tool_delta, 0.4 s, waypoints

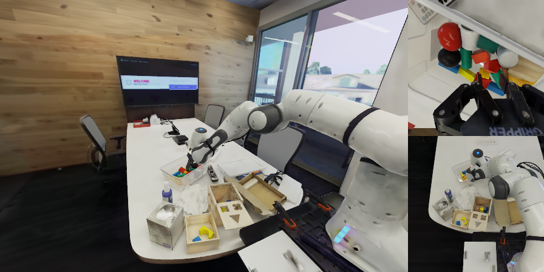R -95 573 923, -24 92 30, -26 24 -93, 40. Camera 656, 1 34 94, 100 -2 0

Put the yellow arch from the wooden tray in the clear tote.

R500503364497509508494
